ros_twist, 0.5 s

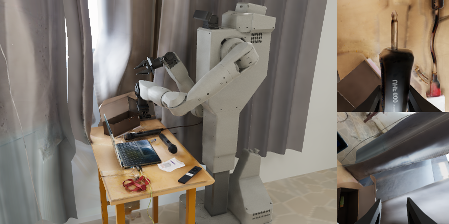R 477 -179 430, 95 -9 -31, 22 -51 83, 31. L 420 -282 98, -7 -16 -98, 5 98 -17, 30. Camera 976 1694 874, -33 -88 -34, -94 35 0

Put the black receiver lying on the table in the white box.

right_twist: {linear: {x: 0.000, y: 0.000, z: 0.000}, angular: {x: 0.00, y: 0.00, z: 0.00}}
right_gripper: {position: 0.032}
left_twist: {linear: {x: 0.036, y: 0.000, z: 0.037}, angular: {x: -0.15, y: -0.05, z: 0.64}}
left_gripper: {position: 0.024}
